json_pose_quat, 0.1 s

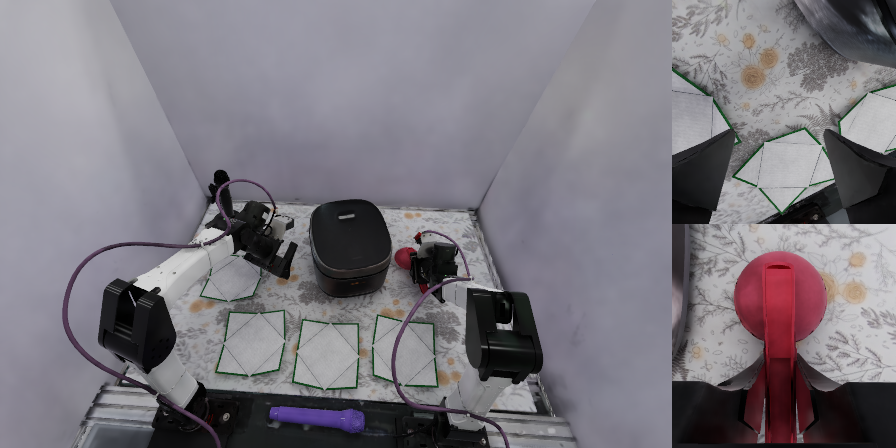R 448 -282 38, 74 21 -64, 28 -96 1, 24. L 360 164 141, 32 -32 -89, -46 -88 15, 92. Camera -72 -45 850, 66 4 -75, 7 -100 1
{"right": {"position": [0.448, -0.282, 0.038], "rotation": [0.055, -0.897, -0.133, -0.419], "gripper": 0.024}, "left": {"position": [0.360, 0.164, 0.141], "rotation": [0.125, 0.948, -0.215, 0.198], "gripper": 0.092}}

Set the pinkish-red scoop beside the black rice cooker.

{"right": {"position": [0.448, -0.281, 0.038], "rotation": [0.057, -0.897, -0.132, -0.419], "gripper": 0.014}}
